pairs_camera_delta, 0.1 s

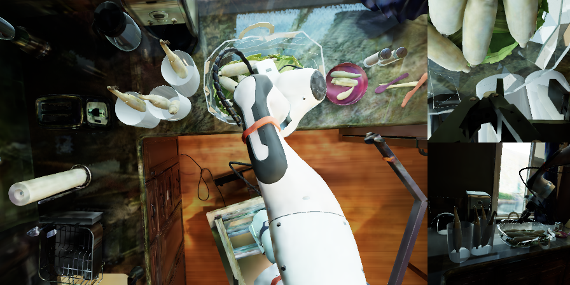R 85 -188 691, -44 -18 88, -39 92 0, 53. Camera 1066, -7 6 -100

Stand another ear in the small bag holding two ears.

position x=+40 y=+4 z=+1 rotation rx=+0.4 ry=+2.8 rz=+6.1 grip=-1
